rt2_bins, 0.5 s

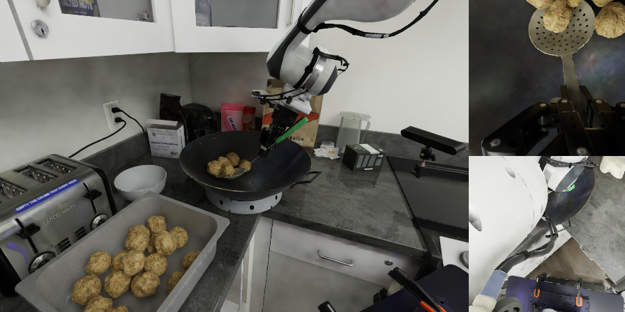R 613 -26 156, 8 44 -89, 39 -84 -38, 17. Camera 47 362 492, 80 -39 -46, -44 -90 1

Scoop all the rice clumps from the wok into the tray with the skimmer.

0 128 128 129 127 128 128 255
